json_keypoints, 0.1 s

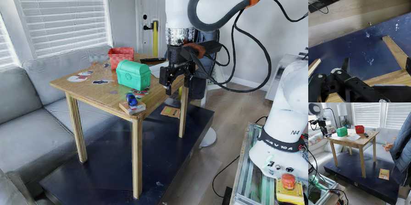R 361 134 54, -6 1 -100, 35 94 -1, 87. Camera 137 678 361, 44 -73 -52, -86 -51 1
{"arm": {"points": [367.6, 133.3, 174.2, 342.2, 83.7, 55.1, 379.7, 184.4, 53.6]}}

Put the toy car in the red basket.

{"arm": {"points": [407.0, 165.3, 185.1, 382.1, 114.8, 66.3, 430.0, 210.9, 63.9]}}
